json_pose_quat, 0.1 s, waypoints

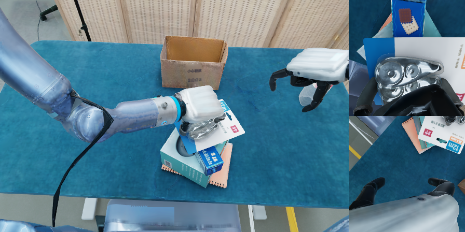R 356 -257 274, -12 12 -98, 70 72 1, 74, tips 10 83 128, 3 143 142, -8 83 87, -26 81 81, -40 82 67. L 316 -51 188, -15 -8 -99, 44 -90 1, 82, tips 19 85 124, 32 154 135, 33 87 88, 41 86 64, 54 83 51. Camera 0 0 697, 56 2 -83, 6 -100 1
{"right": {"position": [0.356, -0.257, 0.274], "rotation": [0.080, -0.375, -0.923, -0.035], "gripper": 0.074, "thumb": [0.010, 0.083, 0.128], "index": [0.003, 0.143, 0.142], "middle": [-0.008, 0.083, 0.087], "ring": [-0.026, 0.081, 0.081], "little": [-0.040, 0.082, 0.067]}, "left": {"position": [0.316, -0.051, 0.188], "rotation": [0.022, 0.970, 0.227, -0.083], "gripper": 0.082, "thumb": [0.019, 0.085, 0.124], "index": [0.032, 0.154, 0.135], "middle": [0.033, 0.087, 0.088], "ring": [0.041, 0.086, 0.064], "little": [0.054, 0.083, 0.051]}}

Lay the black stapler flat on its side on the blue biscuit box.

{"right": {"rotation": [0.079, -0.376, -0.923, -0.035], "gripper": 0.080}, "left": {"position": [0.316, -0.050, 0.188], "rotation": [0.022, 0.970, 0.227, -0.082], "gripper": 0.098, "thumb": [0.019, 0.084, 0.124]}}
